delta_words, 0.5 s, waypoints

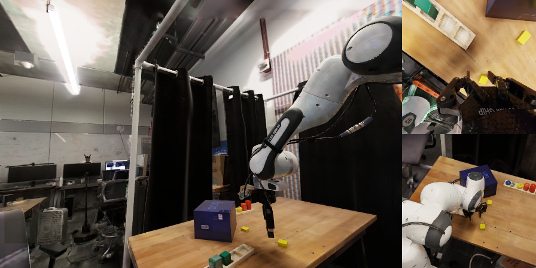R 255 304 689, -1 100 0, 28 0 96, 52. Camera 366, 1 -14 99, 100 5 0

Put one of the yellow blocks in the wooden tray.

R right 53 down 4 away 15 cw 20 open 1
